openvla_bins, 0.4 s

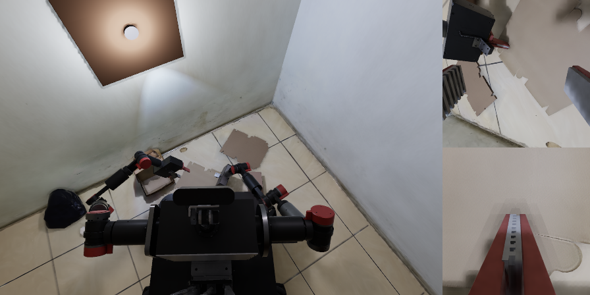R -12 221 1558, -29 33 90, 39 -81 43, 0. L -221 149 1352, 62 37 70, -77 48 43, 70. Camera 1490, 0 -48 -88

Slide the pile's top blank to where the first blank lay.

124 133 125 127 124 118 0 128 128 128 128 128 128 255
